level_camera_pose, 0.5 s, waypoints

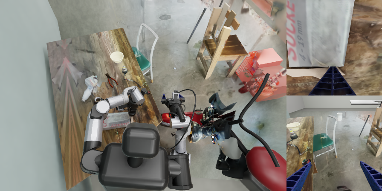R 227 994 640, -8 25 96, 100 0 9, 103. L -94 1165 549, -27 96 -7, -21 1 98, 0. Camera 1185, 1 85 53, 100 -2 0
R557749410492525596600500509103 L477791387473596493479501598000

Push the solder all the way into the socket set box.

L475792386468594493479500598000
